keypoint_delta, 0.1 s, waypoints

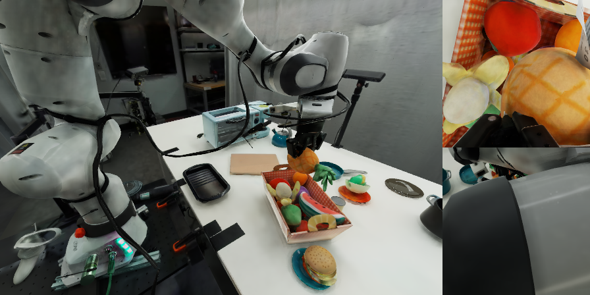R 249 320 452, 0 100 1, 93 0 38, 43. Camera 518, -3 49 87, 100 5 0

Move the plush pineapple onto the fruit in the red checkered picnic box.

R499539507535501515464501486
